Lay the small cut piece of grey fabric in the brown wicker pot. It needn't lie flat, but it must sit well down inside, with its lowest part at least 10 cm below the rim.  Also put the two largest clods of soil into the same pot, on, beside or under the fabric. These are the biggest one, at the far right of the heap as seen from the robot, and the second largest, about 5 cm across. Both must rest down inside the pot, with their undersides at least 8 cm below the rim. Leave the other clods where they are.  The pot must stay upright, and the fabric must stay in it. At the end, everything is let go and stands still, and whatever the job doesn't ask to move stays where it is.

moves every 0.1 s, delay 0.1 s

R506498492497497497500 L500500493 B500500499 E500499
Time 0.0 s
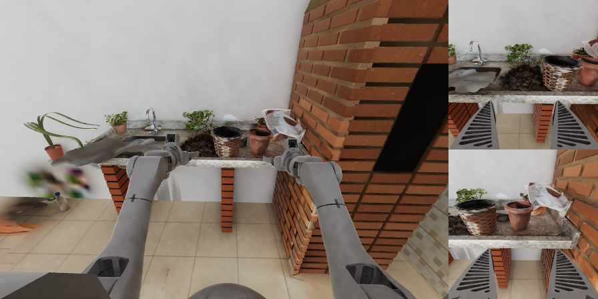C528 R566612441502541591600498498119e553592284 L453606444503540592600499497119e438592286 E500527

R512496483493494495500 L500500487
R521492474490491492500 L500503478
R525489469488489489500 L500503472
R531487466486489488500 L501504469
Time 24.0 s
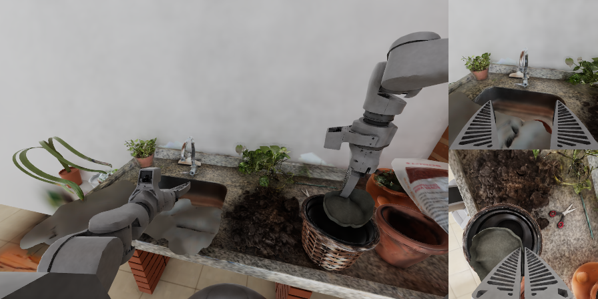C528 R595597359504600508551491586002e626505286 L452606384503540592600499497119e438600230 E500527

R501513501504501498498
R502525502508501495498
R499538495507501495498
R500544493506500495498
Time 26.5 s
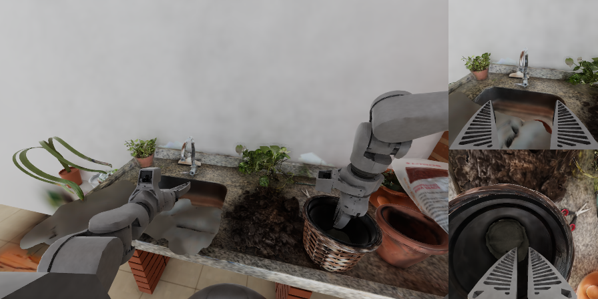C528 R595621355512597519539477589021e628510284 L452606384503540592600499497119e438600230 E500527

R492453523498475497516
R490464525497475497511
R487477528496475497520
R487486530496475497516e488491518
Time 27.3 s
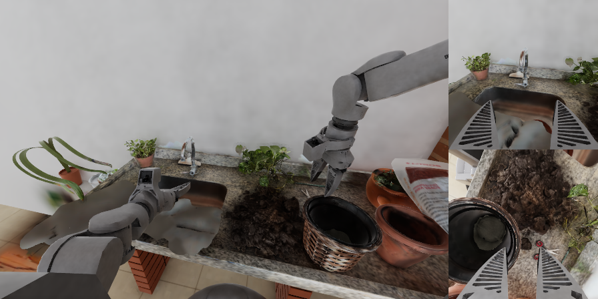C528 R583602376506599515471487595065e618492293 L453606384503540592600499497119e438600230 E500527

R481509531495475498521
R481511529495475498516
R484515526495475499516
R485518524495474499510
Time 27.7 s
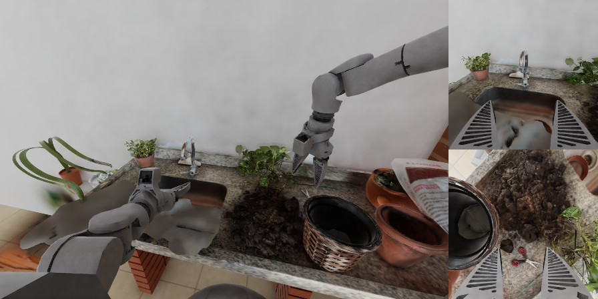C528 R575604389504599511439494579088e609497306 L453606384503540592600499497119e438600230 E500527

R489527516495475499506
R492535509495476499500
R495543502496479500500
R497546498497481500500
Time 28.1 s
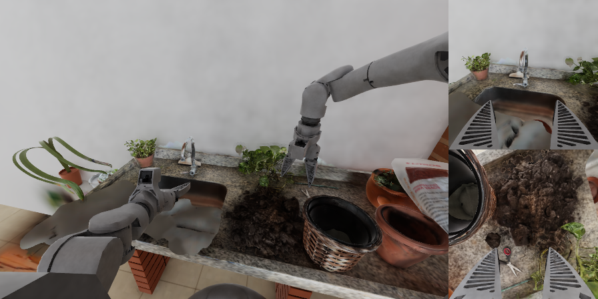C528 R572613396502600506416498554095e600507316 L453606384503540592600499497119e438600230 E500527

R498539497497489500500
R497531498498496501500
R498518499
R499508499
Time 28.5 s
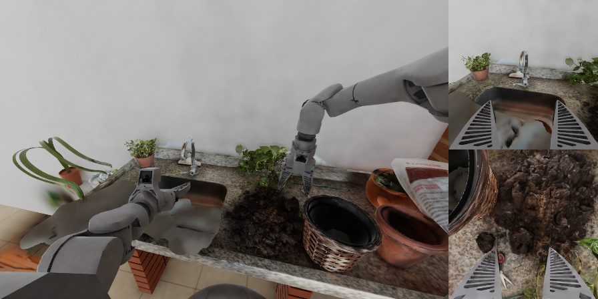C528 R572626396501600504410499543095e597516320 L453606384503540592600499497119e438600230 E500527

R499502500
R498501500
R498501500
R498501500
R498501500
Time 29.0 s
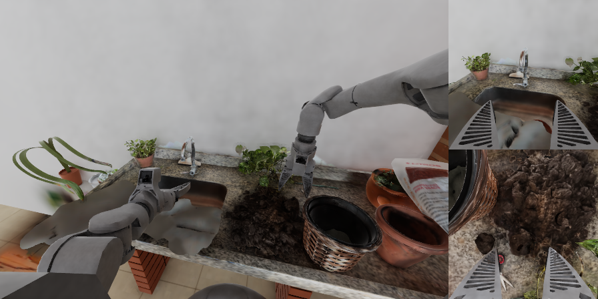C528 R572627396501600504410499543095e597517320 L453606384503540592600499497119e438600230 E500527

hold
hold
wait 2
R501514501
R502528502500500499500
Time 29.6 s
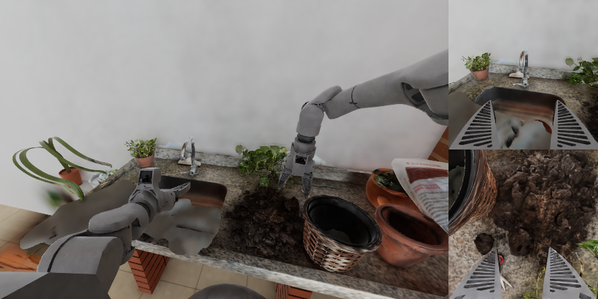C528 R571628396500600504410499543095e596518320 L453606384503540592600499497119e438600230 E500527

R503539501
R502543501
R502534500
R501523499
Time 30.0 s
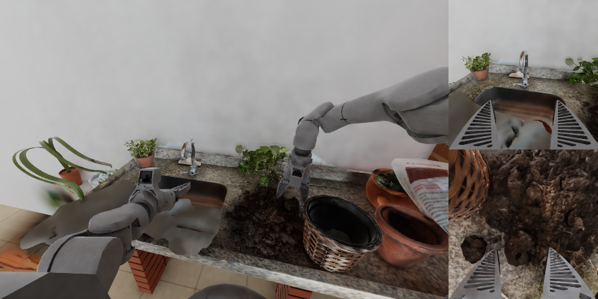C528 R572642397501600504410499543095e593527321 L453606384503540592600499497119e438600230 E500527

R500516500
R500514500
R500509499500500499460
R501504499500500499460
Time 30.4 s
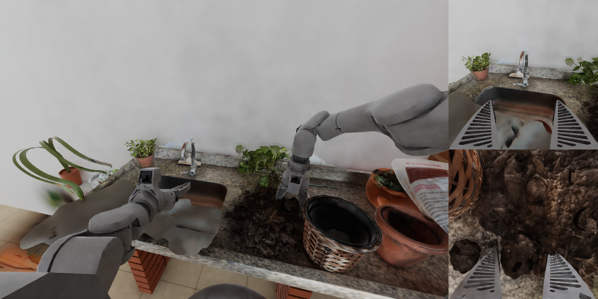C528 R572648397502600504409500543086e590532322 L453606384503540592600499497119e438600230 E500527

R501500500500500500460
R498499501500500501460e500505499
R499499500500500501460
R500501499500501501460
